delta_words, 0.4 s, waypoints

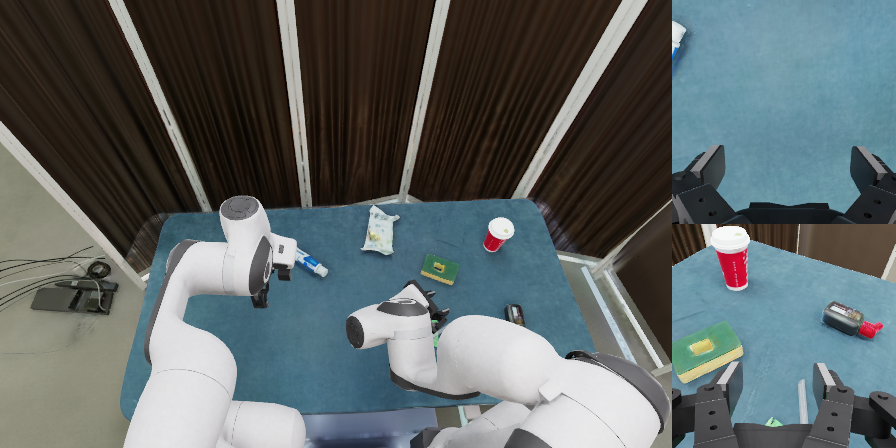R 263 1039 432, 71 56 43, 53 -2 -85, 49. L -179 927 429, 0 100 -2, -6 -2 -100, 85. Camera 1224, -1 83 55, 100 1 0

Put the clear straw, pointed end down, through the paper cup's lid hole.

R left 65 down 95 near 90 ccw 2 tipleft 2 open 6
